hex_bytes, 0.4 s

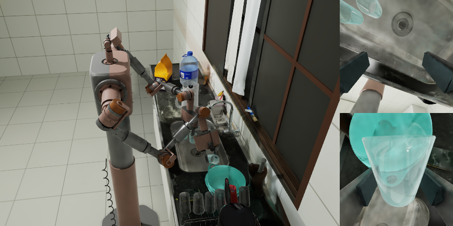R 241 1188 1270, 25 88 -40, -91 7 -41, 52. L 128 1239 1601, -1 100 1, 58 1 -82, 78. Camera 1445, 0 56 83, 100 0 0

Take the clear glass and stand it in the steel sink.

58C7ED769ACF9275D868A80080080080080080000C
